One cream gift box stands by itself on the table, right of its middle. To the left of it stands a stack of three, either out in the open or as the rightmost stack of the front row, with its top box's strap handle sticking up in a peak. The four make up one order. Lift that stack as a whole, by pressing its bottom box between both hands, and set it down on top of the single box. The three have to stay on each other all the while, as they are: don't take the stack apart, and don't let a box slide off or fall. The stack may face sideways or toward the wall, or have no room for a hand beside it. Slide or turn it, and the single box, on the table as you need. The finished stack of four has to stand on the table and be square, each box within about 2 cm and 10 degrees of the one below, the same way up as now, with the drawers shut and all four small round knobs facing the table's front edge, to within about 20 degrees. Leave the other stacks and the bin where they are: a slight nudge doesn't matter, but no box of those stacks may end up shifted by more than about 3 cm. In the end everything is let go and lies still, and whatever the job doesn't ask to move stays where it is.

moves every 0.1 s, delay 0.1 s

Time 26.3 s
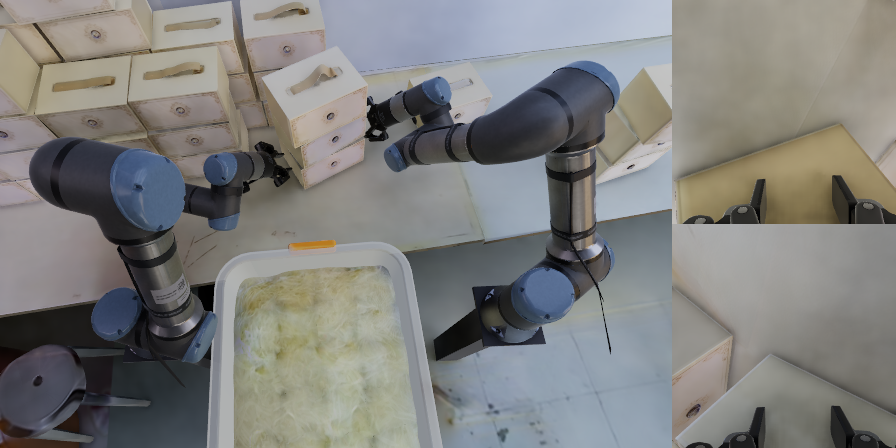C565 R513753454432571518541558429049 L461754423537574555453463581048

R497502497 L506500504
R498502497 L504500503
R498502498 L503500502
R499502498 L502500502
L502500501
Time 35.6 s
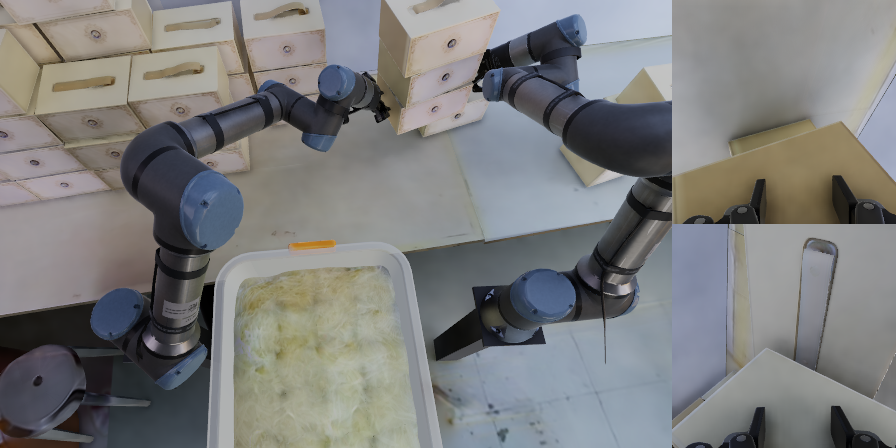C565 R589719472435571527531557424049 L536720451544575550465464586048

R517498510 L523495513501502499500
R518498511501501501500 L524495514500503499500
R518498511 L524495514
R518498511 L524495514
R515497509 L522496512
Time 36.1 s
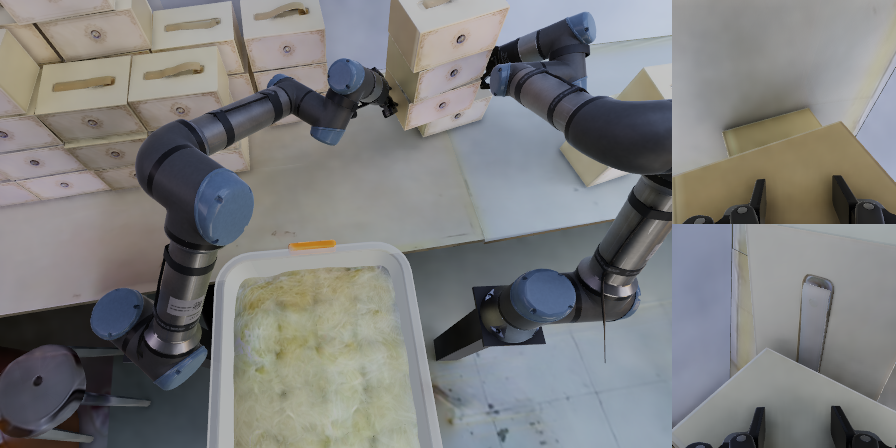C565 R596719476436571529529557423049 L542720456545575549466464587048

R515497510500501500500 L521496512501502500500
R515497510 L521496513
R515498511 L521496514
R516498512 L522495515501502499500
R516498513500501501500 L522495515
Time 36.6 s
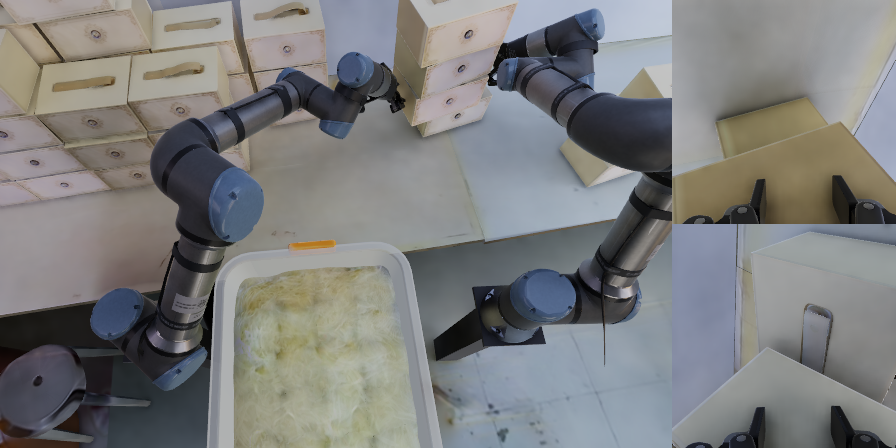C565 R602719479436571529529557423049 L548720460545575548468463587048

R517498513 L522495515501503499500
R517498513 L522495515
R514498511 L520495513
R514498512500501501500 L520496514
R513498512 L519496515500502499500
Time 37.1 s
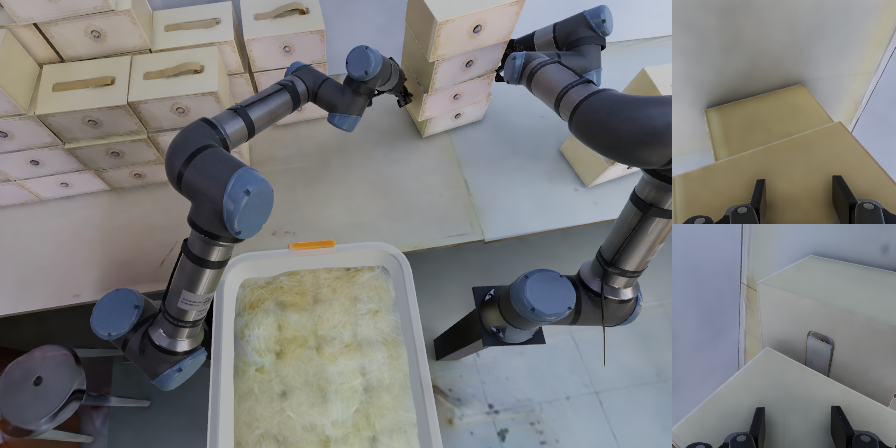C565 R608719482437571530527557423049 L553720464546575548469463588048

R513498513 L519496516
R512498513500501501500 L519496516500502499500
R511498513 L518495515
R510497512500501501500 L517495514501502499500
R509497511 L515495513
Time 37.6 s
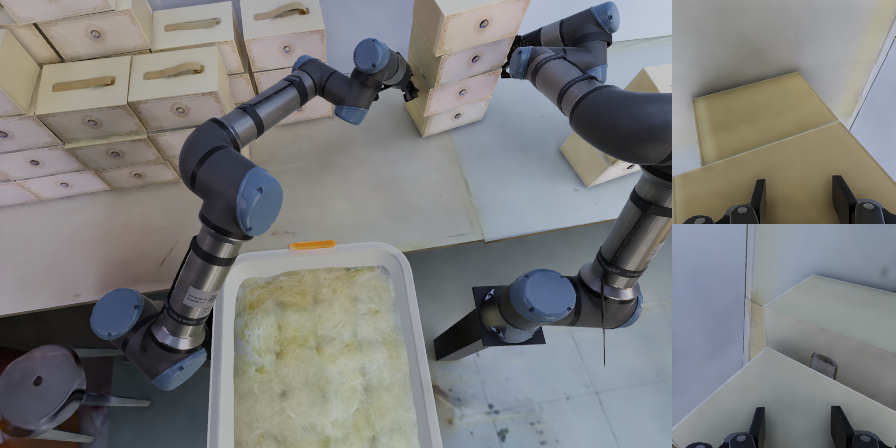C565 R613719487437571531526557422049 L559720469547575547470464588048

R508497510 L514495512
R507498509500501501500 L513495511501502499500
R506498509 L512495510
R504498507 L511495508
R503498507 L510496507
